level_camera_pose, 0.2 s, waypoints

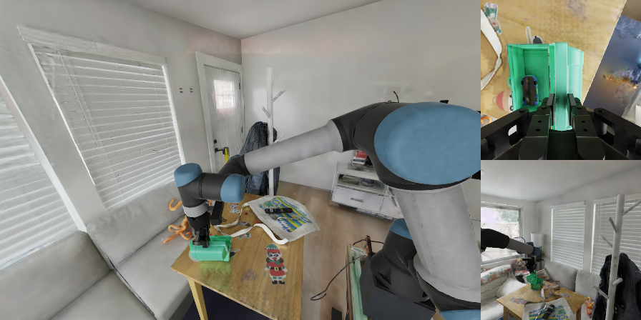R -152 463 404, 2 100 8, -6 8 -99, 14. Camera 617, -2 36 93, 100 6 0
R462616351502600508494508401014

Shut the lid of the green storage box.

R462614360499595470494470405000
